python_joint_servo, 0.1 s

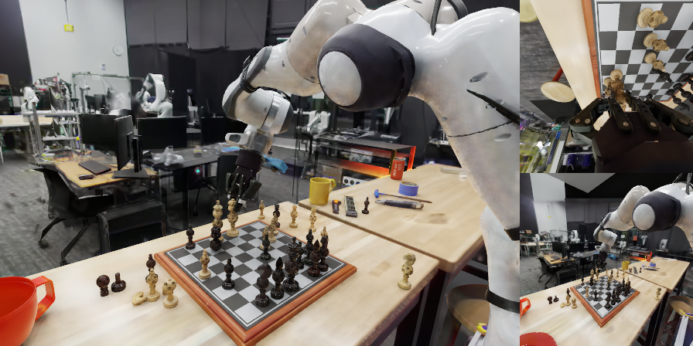R joints 35 33 -53 -97 51 102 -122, 635 11 122, -4 41 -91, -100 1 5, 27. Camera 28 472 418, 72 -65 -25, -66 -75 5
arm.servo_j([0.614, 0.582, -0.917, -1.691, 0.885, 1.776, -2.129])
arm.gripper.move(0.027)

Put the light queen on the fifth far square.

arm.servo_j([0.589, 0.621, -0.893, -1.665, 0.922, 1.814, -2.163])
arm.gripper.move(0.000)
